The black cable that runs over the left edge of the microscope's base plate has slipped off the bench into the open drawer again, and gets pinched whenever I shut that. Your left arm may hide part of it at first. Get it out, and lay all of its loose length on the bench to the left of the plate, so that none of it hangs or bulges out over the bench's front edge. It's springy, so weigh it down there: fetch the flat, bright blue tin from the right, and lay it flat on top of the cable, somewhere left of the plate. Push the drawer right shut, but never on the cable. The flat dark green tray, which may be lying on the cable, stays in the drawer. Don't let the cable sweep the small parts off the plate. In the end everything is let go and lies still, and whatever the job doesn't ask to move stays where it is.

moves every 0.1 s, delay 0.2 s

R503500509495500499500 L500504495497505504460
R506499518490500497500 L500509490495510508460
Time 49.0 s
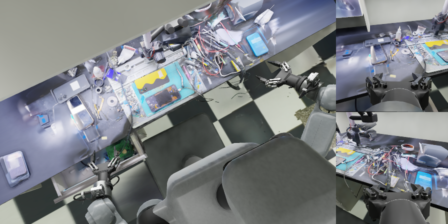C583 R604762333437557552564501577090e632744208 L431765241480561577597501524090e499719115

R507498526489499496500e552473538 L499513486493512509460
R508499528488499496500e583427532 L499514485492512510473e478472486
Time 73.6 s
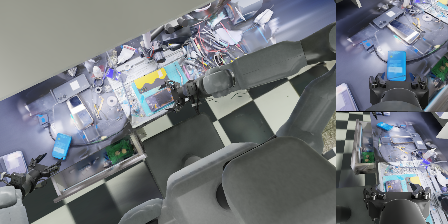C583 R492748292440579493468484593089e613636313 L373773229509586550598503479067e418646155

L519503466502492499460
L521504468503492499468
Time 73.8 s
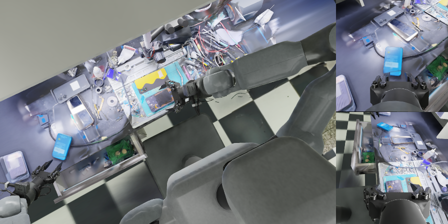C583 R492748292440579493468484593089e613636313 L376773223506585552599503484039e420641155

L521506469503492499484
L522507470502493499500
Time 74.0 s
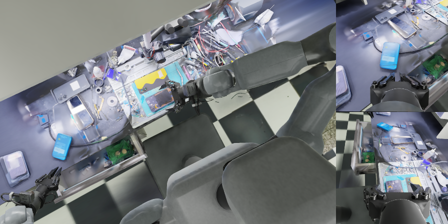C583 R492748292440579493468484593089e613636313 L380773217503584555599503490009e422637155

L523508472502493500500
L524508473503493500500
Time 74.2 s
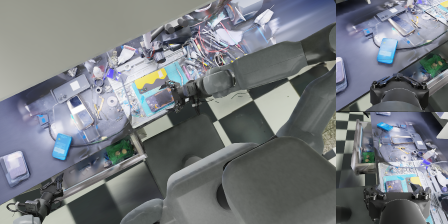C583 R492748292440579493468484593089e613636313 L384774211500582557600503496000e424634155

L525510473503493499500
L524510473502493499500
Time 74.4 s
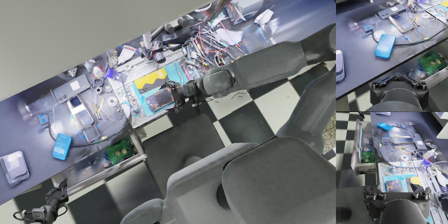C583 R492748292440579493468484593089e613636313 L389776205496581559600504501000e425633155

L524510474502493499500e505504486
L526511474502493499500e506506482
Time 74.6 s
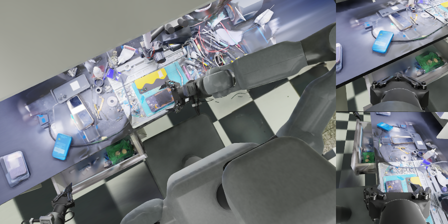C583 R492748292440579493468484593089e613636313 L393777200493579561600503506000e425633154

L524512477504492499500
L524514476503492499500
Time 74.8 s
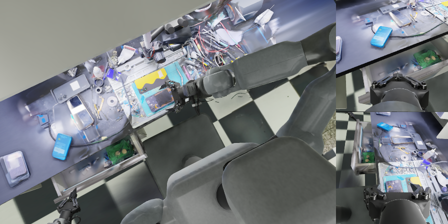C583 R492748292440579493468484593089e613636313 L398779195491579561599503511000e426633152

L521521478502494499500
L519526482502496499500e497525484
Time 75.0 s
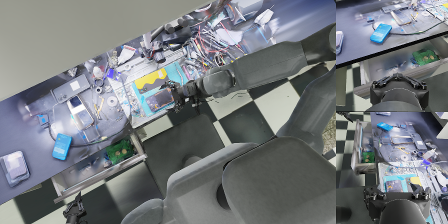C583 R492748292440579493468484593089e613636313 L402782190487577563598503517000e426636150

L510532489e497530483
L501534495
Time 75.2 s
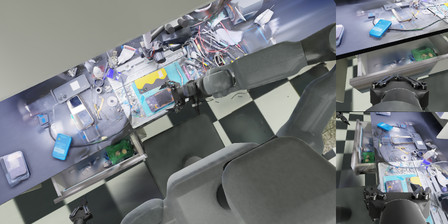C583 R492748292440579493468484593089e613636313 L407786186485575564598502521000e424640149

L497532502
L495528504
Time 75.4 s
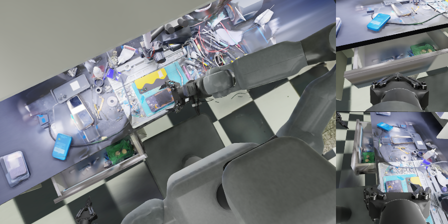C583 R492748292440579493468484593089e613636313 L409793185484575564597501523000e423647146

L492517509
L489508513e503506493
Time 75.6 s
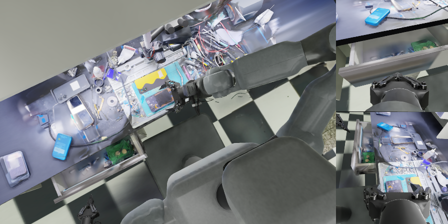C583 R492748292440579493468484593089e613636313 L409799186485575564597501522000e421652146

L488502517e505502491
L489500517
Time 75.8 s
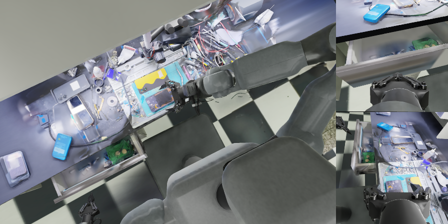C583 R492748292440579493468484593089e613636313 L408802188485575564597501522000e420656145

L487500519
L485499525
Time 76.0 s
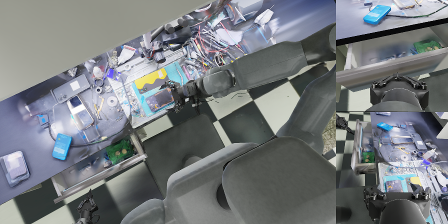C583 R492748292440579493468484593089e613636313 L406803191485575564597501522000e421656144

L482498532
L479496539
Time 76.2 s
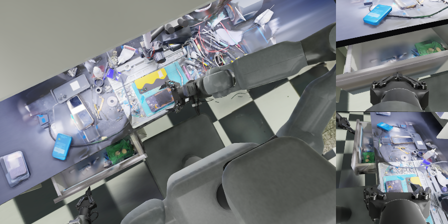C583 R492748292440579493468484593089e613636313 L404803194485576563597501522000e421656143

L479496539
L481497536
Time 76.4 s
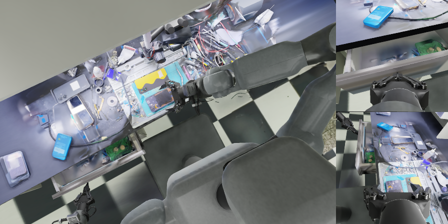C583 R492748292440579493468484593089e613636313 L401803200485577563597501522000e421657143

L487497524
L488497520
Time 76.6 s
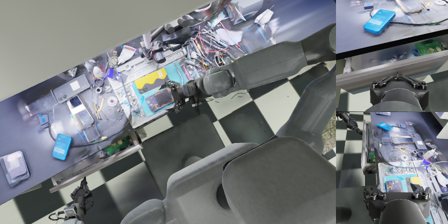C583 R492748292440579493468484593089e613636313 L397803206485576563597501522000e421659143

L489500518
L488499520
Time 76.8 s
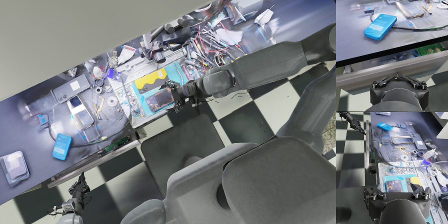C583 R492748292440579493468484593089e613636313 L395803211485576564597501522000e421660143

L489497519
L491497515
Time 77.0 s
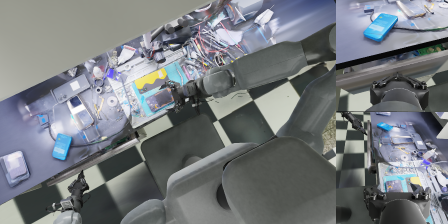C583 R492748292440579493468484593089e613636313 L394803214485576563597501522000e420661143

L492498512
L493498510
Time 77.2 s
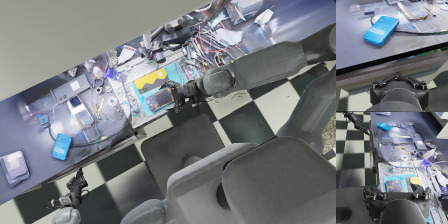C583 R492748292440579493468484593089e613636313 L392803217485576563597501522000e420662144

L493498509
L494498508
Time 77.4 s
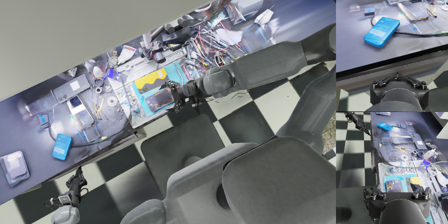C583 R492748292440579493468484593089e613636313 L392803218485576563598501522000e420663144

L494498508
L494498508
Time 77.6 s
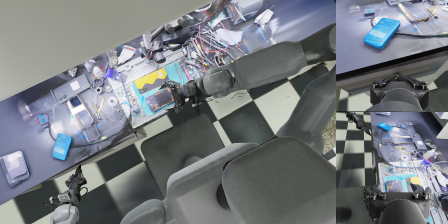C583 R492748292440579493468484593089e613636313 L391803219485576563598501522000e420663144

L494498508
L495498507
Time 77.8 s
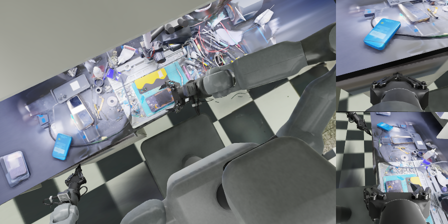C583 R492748292440579493468484593089e613636313 L391803220485576563598501522000e420664144

L495498505
L495498505
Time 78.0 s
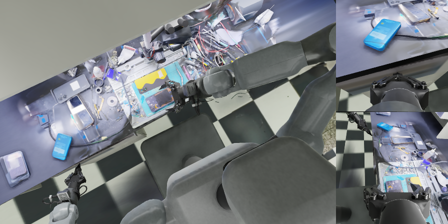C583 R492748292440579493468484593089e613636313 L390803221485576563598501522000e419664144

L496497505
L496497505
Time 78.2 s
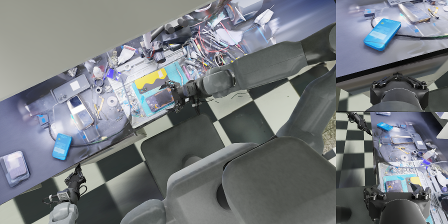C583 R492748292440579493468484593089e613636313 L390803221485576563598501522000e419664144

L495497505
L495497505
L496497505
L495497507
L494497509
L493497510
L492496512
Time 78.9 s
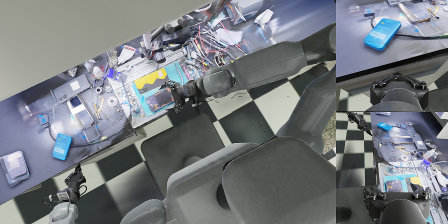C583 R492748292440579493468484593089e613636313 L390804221485576563598501522000e419664144

L491495514
L491494516
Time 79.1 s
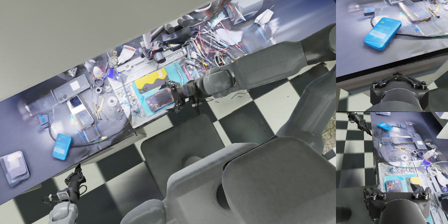C583 R492748292440579493468484593089e613636313 L390804221486577562598501522000e419664144

L490493517503500502500
L500500500500500500500
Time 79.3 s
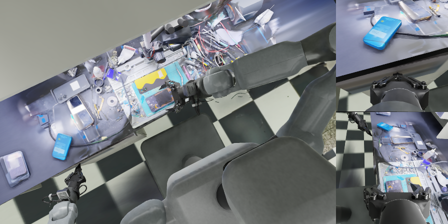C583 R492748292440579493468484593089e613636313 L390805221486577562598500522000e419665144

L500500500
hold
